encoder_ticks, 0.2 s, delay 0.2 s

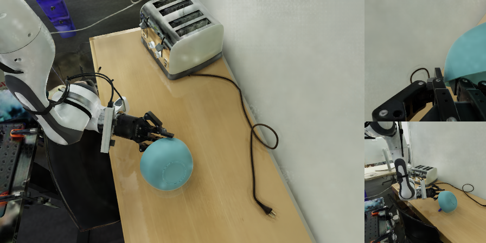R joints 23 49 -6 -126 -139 95 41, 649 28 124, 93 -37 5, -23 -68 -69, 16. Camera 667 -263 804, 3 45 -89, 100 -6 0
2313,2605,1984,616,463,3125,2513,16

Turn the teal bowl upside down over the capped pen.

2323,2659,2038,737,677,3165,2258,36
